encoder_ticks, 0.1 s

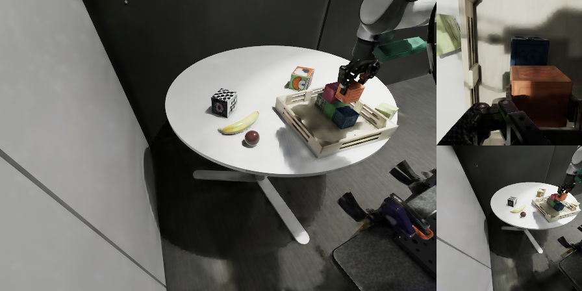R joints -5 17 -6 -129 5 145 -5, 528 -110 131, 0 0 -100, 15 99 0, 53. Camera 146 532 534, 65 -26 -71, -43 -90 -7
1988,2239,1977,579,2101,3700,1988,53

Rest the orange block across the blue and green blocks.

1992,2269,1976,571,2104,3735,2006,13
